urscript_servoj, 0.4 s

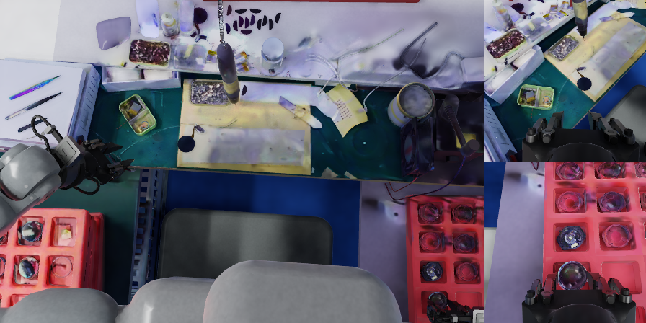R joints 24 -34 -129 109 59 -5 5, 58 -468 -34, 32 2 -95, 5 -100 0, 47. L joints 21 6 41 -125 -61 33 10, 330 278 174, 35 -35 -87, -71 -71 0, 39. Camera 113 11 1328, 19 1 -98, 6 -100 0
servoj([0.4225, -0.5884, -2.2432, 1.9110, 1.0255, -0.0828, 0.0829]) # right
rq_move(121) # right
servoj([0.3678, 0.0964, 0.7109, -2.1890, -1.0642, 0.5755, 0.1812]) # left
rq_move(143) # left

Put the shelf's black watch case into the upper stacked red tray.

servoj([0.4867, -0.5783, -2.3157, 1.8705, 1.0175, -0.0638, 0.0890]) # right
rq_move(168) # right
rq_move(141) # left
